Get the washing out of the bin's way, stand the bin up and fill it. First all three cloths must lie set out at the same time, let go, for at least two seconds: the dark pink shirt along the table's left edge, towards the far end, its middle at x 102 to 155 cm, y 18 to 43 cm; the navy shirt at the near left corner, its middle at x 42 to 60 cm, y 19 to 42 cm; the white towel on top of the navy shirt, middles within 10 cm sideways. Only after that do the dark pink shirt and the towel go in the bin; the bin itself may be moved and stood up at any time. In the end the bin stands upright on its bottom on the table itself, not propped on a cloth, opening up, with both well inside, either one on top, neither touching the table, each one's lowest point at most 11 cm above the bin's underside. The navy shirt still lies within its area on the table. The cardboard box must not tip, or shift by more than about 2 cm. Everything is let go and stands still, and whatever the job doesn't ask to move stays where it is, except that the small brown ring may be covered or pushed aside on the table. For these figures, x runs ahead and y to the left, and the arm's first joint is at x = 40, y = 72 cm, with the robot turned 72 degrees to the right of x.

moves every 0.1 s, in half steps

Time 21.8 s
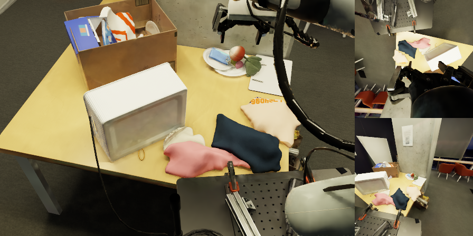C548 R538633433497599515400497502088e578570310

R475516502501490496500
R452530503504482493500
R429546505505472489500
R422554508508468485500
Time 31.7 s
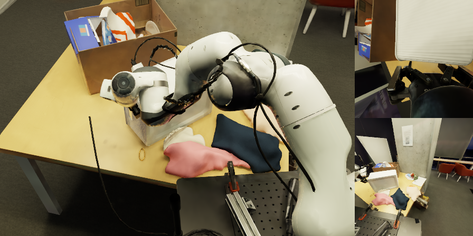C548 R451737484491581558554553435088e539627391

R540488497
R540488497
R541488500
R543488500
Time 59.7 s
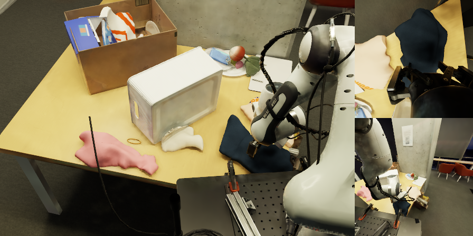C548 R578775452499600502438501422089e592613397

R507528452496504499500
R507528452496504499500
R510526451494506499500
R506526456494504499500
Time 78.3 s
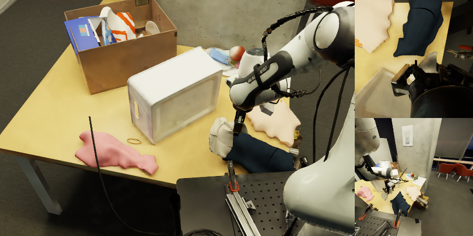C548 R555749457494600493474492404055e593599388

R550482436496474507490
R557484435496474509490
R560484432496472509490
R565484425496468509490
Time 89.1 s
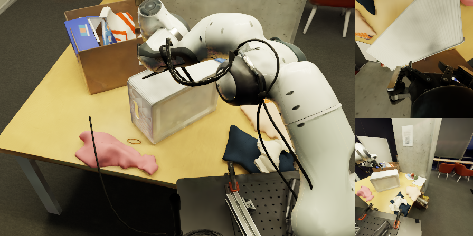C548 R479710517501590544400505494089e545624393

R490524524504508493500
R491522520504506493500
R491522519504506493500
R492522517504506491500
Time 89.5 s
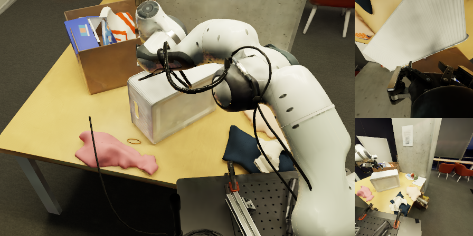C548 R478712519503589545400504497089e543630394

R495518513504504491500
R496514509502504490500
R499510506502502492500
R501506504502502492500
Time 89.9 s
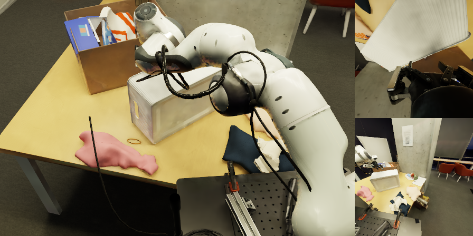C548 R477714521503589546400505498088e542633394

R501506502500502492500
R502506500500502492500
R500506500502502492500
R498504501
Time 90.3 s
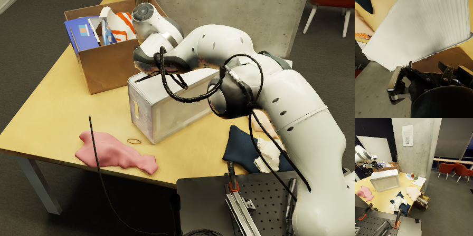C548 R477714521506589546400508499088e541635394

hold
hold
R503498503
R504498501
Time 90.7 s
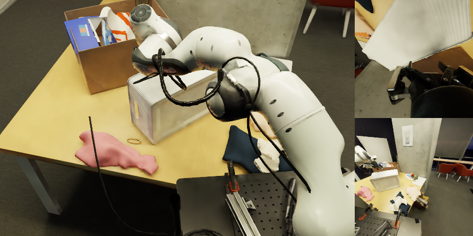C548 R477714521507588547400509499088e540636394

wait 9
R503506497
R503512495
R503518495
R501518494
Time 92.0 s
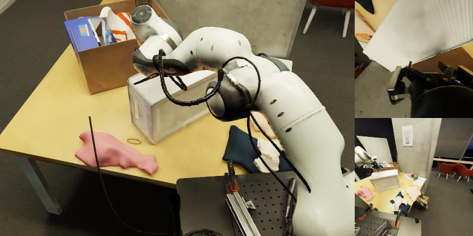C548 R478716520508588546400509500088e540636394

R501518496
R500518498
R500518500
R500518500
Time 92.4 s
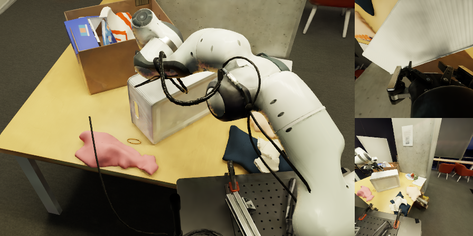C548 R478719520508589545400510500088e540636394

R498518501
R498518501
R498520501
R497522503
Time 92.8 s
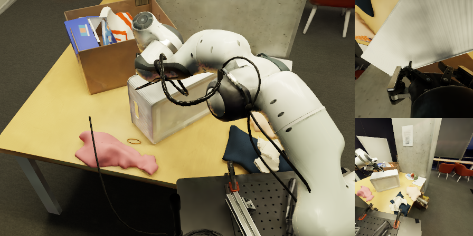C548 R479721519508589545400509500088e540637394

R499518504
R499518506
R499520506
R499524506
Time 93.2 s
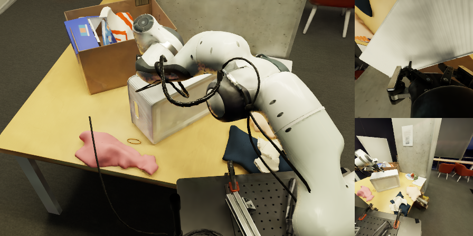C548 R479723519508589546400509500088e540637394

R499528504
R499530504
R499532504
R500500500500500500500
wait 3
R510494494499506498492
R517490488497512495492
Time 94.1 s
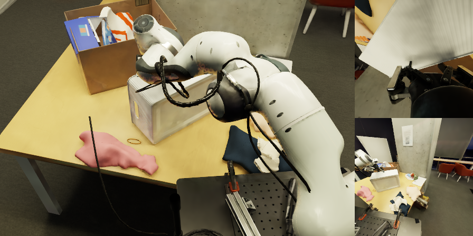C548 R479723519508588546400509500087e540637394

R533484473494522490489
R547486458492528484495
R561484445489536479491
R572484433485540476495
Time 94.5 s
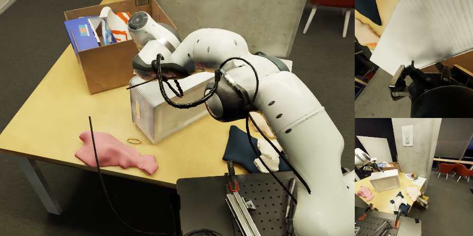C548 R484720515520589542402515514072e539635393

R577488426485542476491
R578490422485540476495
R577492420487540478489
R573494417487540478493
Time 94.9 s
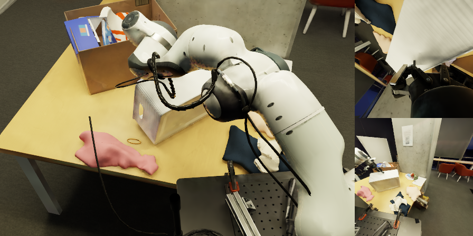C548 R495719506538587531410528533061e537631391

R570494414488538481487
R571502412488538481493
R569504412488536481485
R567510409486536480492
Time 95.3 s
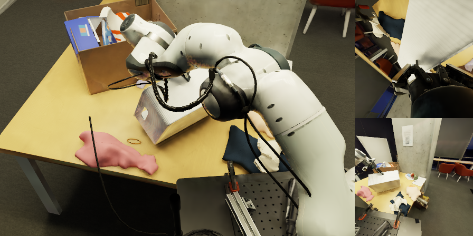C548 R506718496553583518422540548045e536628389

R562510412488534481484
R555516418488532483491
R537514439491524487493
R527516447492520490491
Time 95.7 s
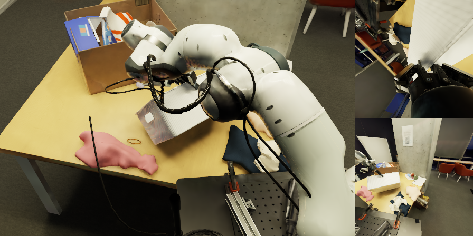C548 R514719486563577506434549556033e535627388

R521514456494518492491
R516514459494516492493
R510516467495512497500
R505516472495510497492
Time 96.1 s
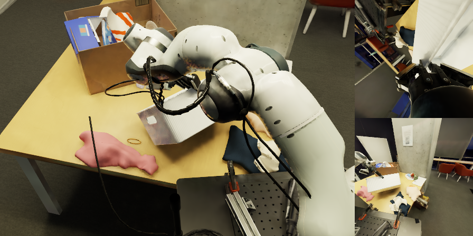C548 R520720480568573498442555560024e534627388

R502514476497508497491
R501512478497508497492
R498518481498508500500
R498518481496508499500
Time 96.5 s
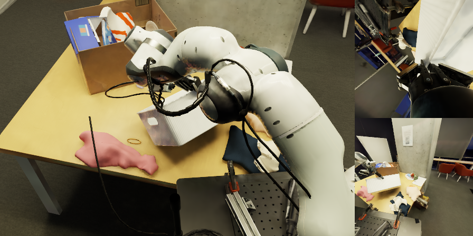C548 R522720478570571495446557562015e534627388

R498516481496508499500
R495514486
R490512491
R486510497
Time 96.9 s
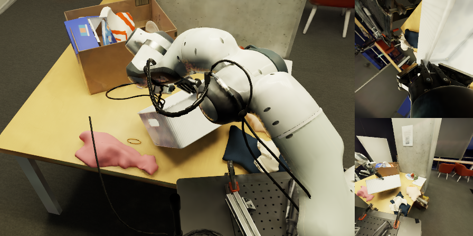C548 R524721475571569492450559563015e534628388

R484510498
R500500500500500500500
hold
hold
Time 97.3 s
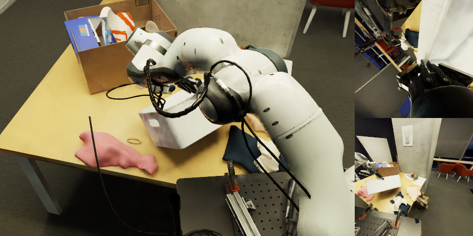C548 R524721476572569492450559563015e534628388

R496502499
R494504499
R494504499
R494504499
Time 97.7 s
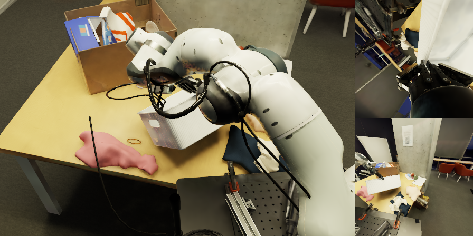C548 R525721476572569492451560563015e534628387

R494504499
R494504499
R494504501
R494504501
R496504501
R496504501
R498504501
R498504501
R507504489498502501484
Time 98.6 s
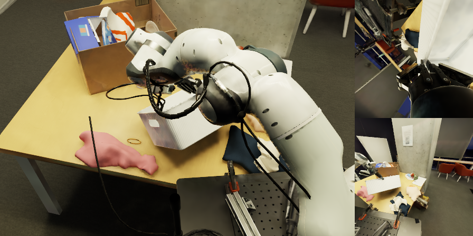C548 R524721475572569491451560563014e534628387

R516504475494506501484
R517508473497506503487
R515516473501504506495
R515502471506504508495
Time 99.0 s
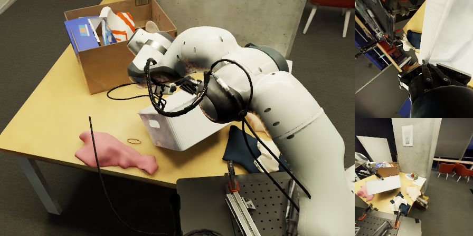C548 R526721473572569489451561563005e534625387

R516488469512504511495
R513484480517502514495
R512480493522500518495
R514486503528498521495
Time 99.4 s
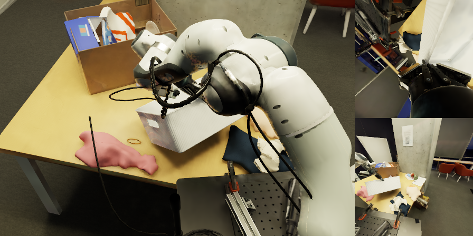C548 R525723472566575495446552566005e536617384

R516492512532498522495
R520506521534498522495
R522516528536498521495
R523532534538496521495
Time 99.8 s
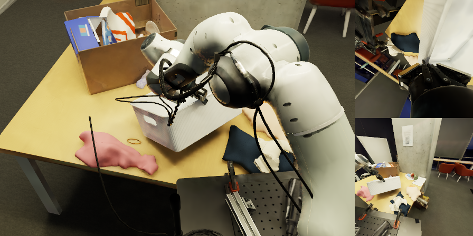C548 R525730477555583508439533572005e539611383

R519540542540496524495
R518544545538496523495
R513544548536496523495
R511522538527498515495
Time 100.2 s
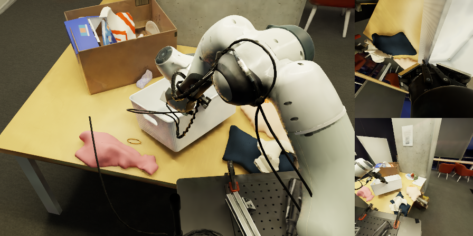C548 R526741482543587523433513573005e541610384

R507528539527500515495
R502536542527500517495
R501526537523500514495
R507532524520500511495
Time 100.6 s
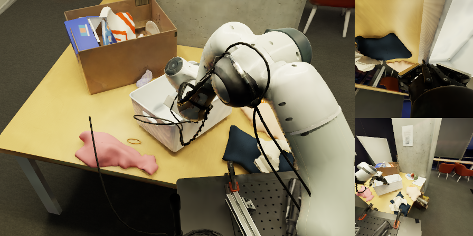C548 R527748486536588531432502573005e541613386

R509528513519502509495
R509528506517502508495
R505516503513500505495
R503514503510500502495
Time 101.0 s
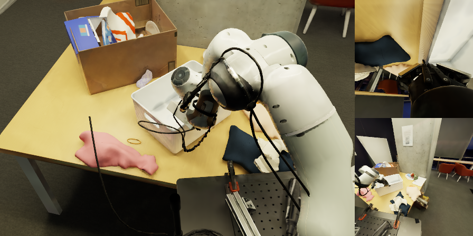C548 R528755486531588536432493573005e540617387

R503512503508500500495
R503512505508500500495
R503512505506500499495
R501508504507500498495
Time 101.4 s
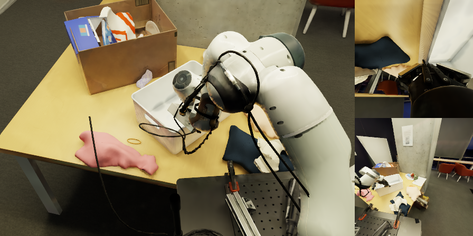C548 R528757486530587538433491573005e539618387

R501514502
R501520502
R501526502
R501528502
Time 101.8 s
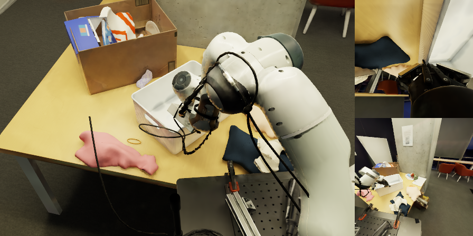C548 R528757486530587539433491574005e538618387

R501528502
R501528502
R501528502
R501528502
R501528502
R501528502
R501528502
R501528502
R501520502502500500514
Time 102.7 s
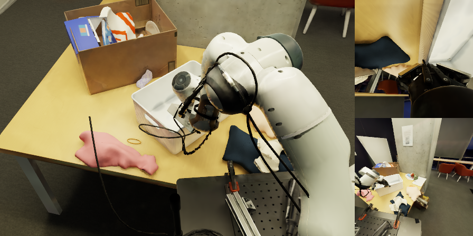C548 R528757486531587539433491574005e538618386

R501510502502500500509
R501510502502500499532
R503506503502500499523
R505504505502500499521
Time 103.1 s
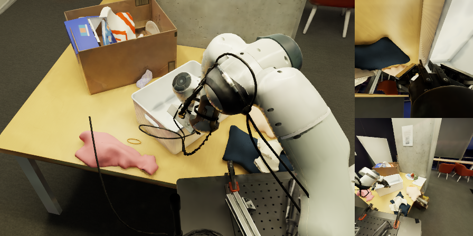C548 R528758486530587539433490573030e538619387

R505504505502500499512
R505504503
R505504503
R505504503
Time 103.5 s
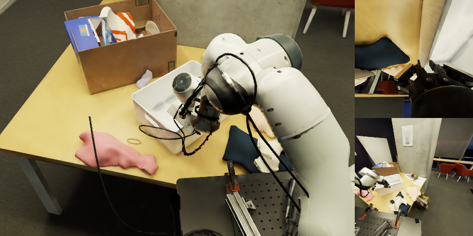C548 R528758486530587540433490573037e538619387

R505504503
R503502503
hold
R498500501
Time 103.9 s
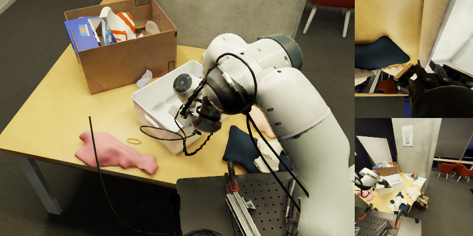C548 R529758486530586540433490573037e538619387

R496500501
R499466498
R501432496
R521396480491494502505
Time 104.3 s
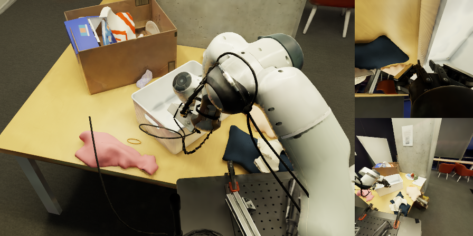C548 R528755488530586541433488573038e540617387

R542366461485488503505
R565380435476482505518
R580402414471480508514
R584428399469478509511
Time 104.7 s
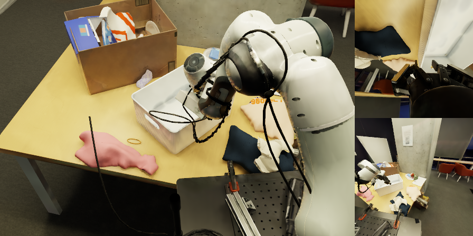C548 R534741487526589538429491570054e548605385

R560456412475482508500
R554468410475480508513
R553474410475478510513
R560476405472476514511
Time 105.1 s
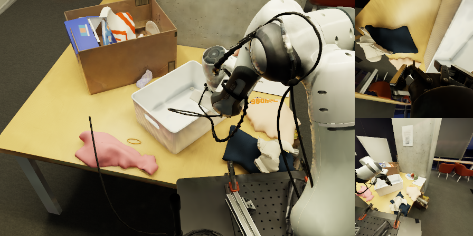C548 R545737477520594529423497563068e561595382

R570478404472474516513
R576480405472474516511
R576484407472474514509
R572492406474472514500
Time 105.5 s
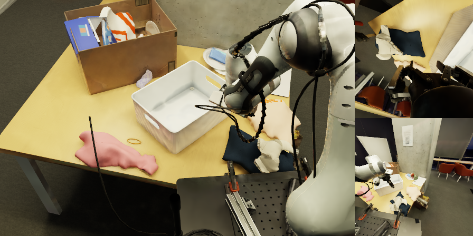C548 R557736468511598518416500555081e573590380

R570498406472472514500
R568504405472472512500
R568510407472474512505
R567514409472474512505
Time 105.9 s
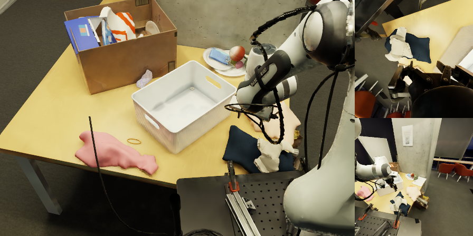C548 R567739458504600506410501544083e584588379

R567518409472474512505
R546510429480480507500
R543512434482482508500
R534514436482482508500
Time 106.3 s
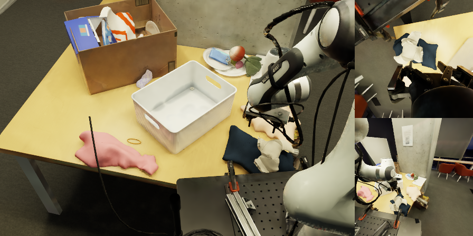C548 R576741451501600498407501536085e590588378

R533516438481482510500
R532518444481484510500
R526516451484488508500
R519514457486490507500
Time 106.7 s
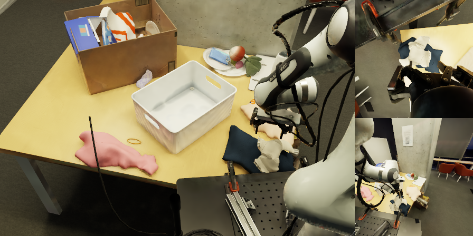C548 R582744445499599490404502529085e594589378

R511510464488490507500
R508508467490492508500
R507506471490492508500
R509506471490494506500
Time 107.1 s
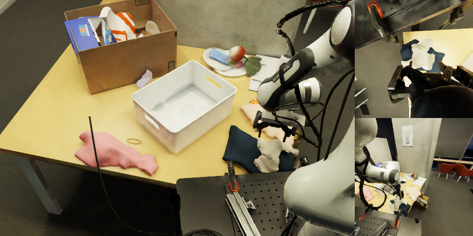C548 R584745442498599487404501526085e596590378

R508506473490494506500
R506506475492494506500
R503504480492494506500
R498502483494496507500
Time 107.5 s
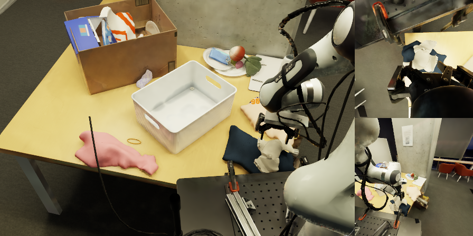C548 R586746440497599485403501524085e597590378

R495500485495498505500
R495500486495498505500
R495498486495498505500
R495498486495498505500
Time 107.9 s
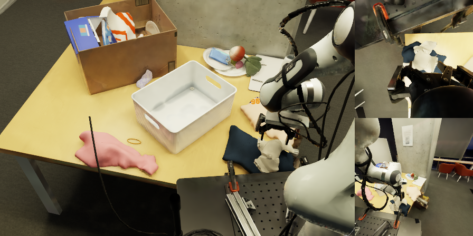C548 R586747440496599484403500524085e597590378

R496498491
R498498493
R499498498
hold
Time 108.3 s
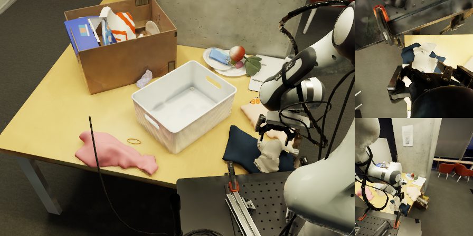C548 R586747439495598482403499523085e597590378

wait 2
R496518491505498497500
R492536484509494498500
R489562477511492497500
R488586472514490495500
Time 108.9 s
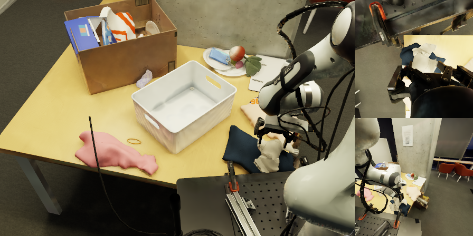C548 R585749438495599484402498521085e597591379

R492596473512494495500
R493598478509496496500
R495584486507500498500
R498570493507502498500
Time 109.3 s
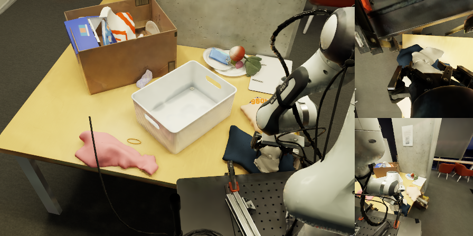C548 R583763433496599486402498517085e596598386

R500546502507502498500
R501526506507502496500
R500514508505502495500
R500508508505502495500
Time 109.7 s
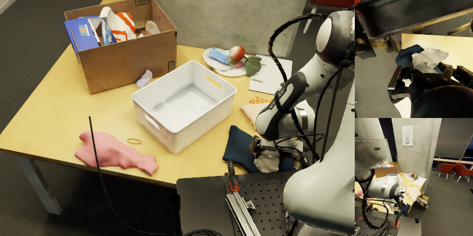C548 R583766433496599487401498517085e596601389

R500506508505502497460
R501506506505502497460
R501508504505502497460
R500506502502502499460
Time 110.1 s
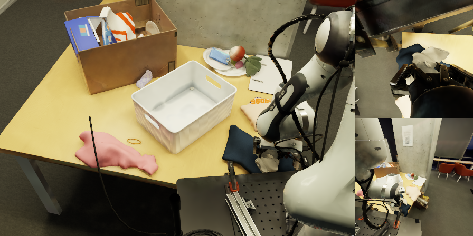C548 R584766434498599489402500518060e595601389

R496506499502502500460
R494506499500500502460
R497504497500500502460
R497504497500500500460
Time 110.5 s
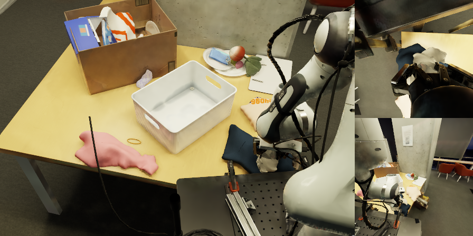C548 R583767434497599489402499518057e595601389

R499502498
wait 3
R499480498
R499460498
R495424503500502500490
